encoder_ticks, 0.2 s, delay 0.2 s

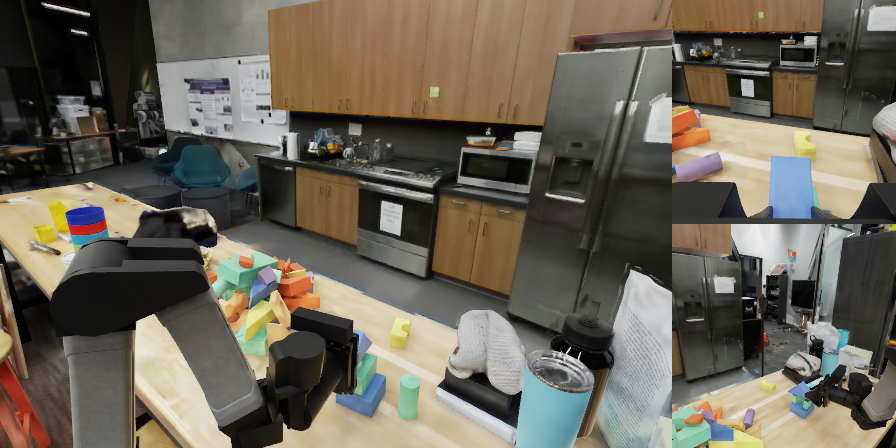R joints -40 98 24 71 -42 -3, 366 -158 110, 100 4 -4, 4 -100 1, 28. Camera -136 -382 556, 85 42 -33, 45 -89 1
1597,3167,2326,2855,1570,2015,28

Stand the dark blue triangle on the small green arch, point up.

1583,3189,2343,2899,1570,2055,21
